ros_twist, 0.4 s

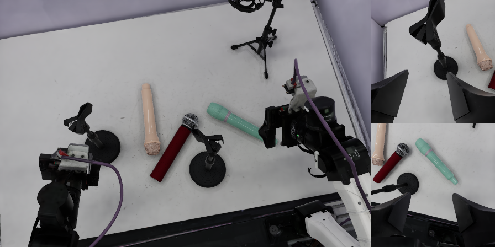R 242 -247 237, 66 22 -72, 10 -97 -21, 79. L 272 252 244, 93 -14 -33, -23 -94 -25, 70. Camera 13 27 1137, 30 -6 -95, -20 -98 0

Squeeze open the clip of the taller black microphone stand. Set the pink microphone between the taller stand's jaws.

right_twist: {linear: {x: -0.084, y: 0.153, z: 0.057}, angular: {x: -0.19, y: -0.16, z: 0.85}}
right_gripper: {position: 0.078}
left_twist: {linear: {x: 0.080, y: -0.139, z: 0.114}, angular: {x: 0.60, y: -0.08, z: -0.56}}
left_gripper: {position: 0.068}
